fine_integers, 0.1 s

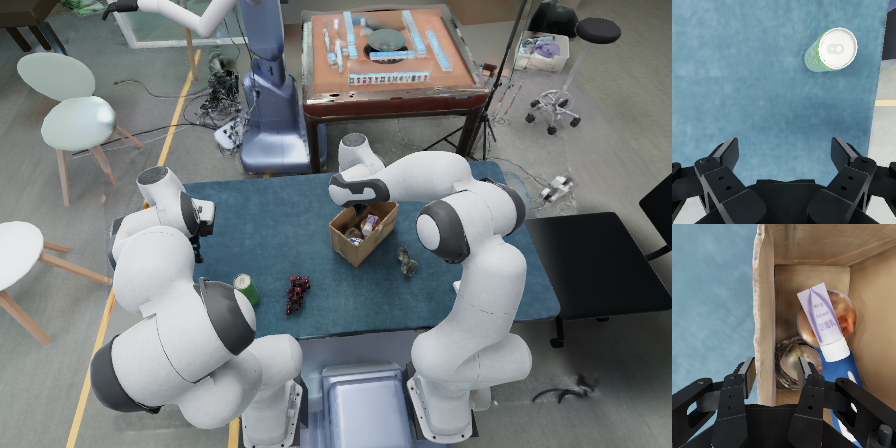R 567 -31 143, -1 0 -100, -72 -69 1, 40. L 374 440 249, 0 0 -100, -100 -4 0, 85. Camera -181 38 1169, 56 -1 -83, -5 -100 -2
56745,-3084,14347,28880,-12273,-80,4000,37442,43976,24912,22666,-21686,23,8480

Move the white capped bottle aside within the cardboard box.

56784,-3051,15567,28881,-12316,-92,3987,37448,43979,24908,22671,-21689,33,8492
